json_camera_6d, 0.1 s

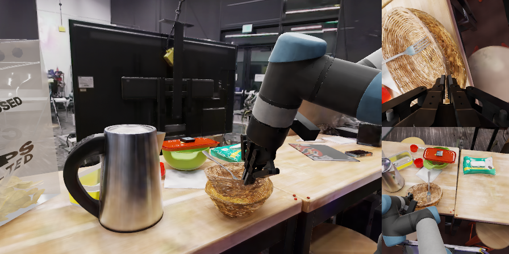R 131 111 526, -15 83 53, 25 55 -80, 4. Camera 324, 3 -98 -18
{"arm": {"position": [0.131, 0.111, 0.526], "rotation": [0.957, -0.017, 0.289, 0.250, 0.551, -0.796], "gripper": 0.004}}

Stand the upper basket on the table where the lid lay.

{"arm": {"position": [0.142, 0.065, 0.556], "rotation": [0.957, -0.017, 0.289, 0.244, 0.581, -0.776], "gripper": 0.000}}
